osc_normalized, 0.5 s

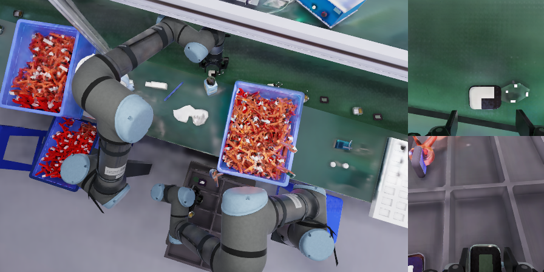R -29 -24 -147, -5 -61 -79, -100 8 0, 43. L 623 99 50, -14 -3 -99, 21 -98 0, 68. Camera 149 1 1008, 15 4 -99, 29 -96 0

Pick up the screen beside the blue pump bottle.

[0.158, 0.058, 0.400, -0.033, -0.155, 0.107, -0.36, 0.000, 0.000, 0.000, 0.000, 0.000, 0.000, -0.56]
